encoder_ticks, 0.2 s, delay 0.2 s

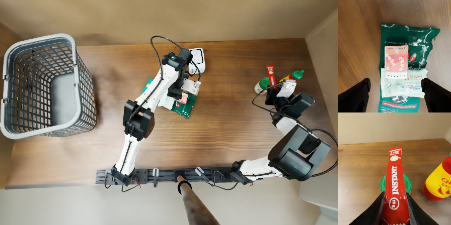R joints -40 99 44 24 -32 -16, 398 -465 119, 90 -6 -44, -8 -100 -1, 30. L joints -31 136 129 -79 7 79, 401 -13 105, -1 -15 -99, -94 34 -4, 73. Camera 43 34 905, 29 1 -96, -2 -100 -2
1595,3180,2554,2322,1688,1868,30,1695,3596,3516,1144,2132,2941,73

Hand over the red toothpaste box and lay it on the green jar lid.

1594,3211,2544,2365,1686,1867,27,1693,3613,3497,1168,2133,2939,74
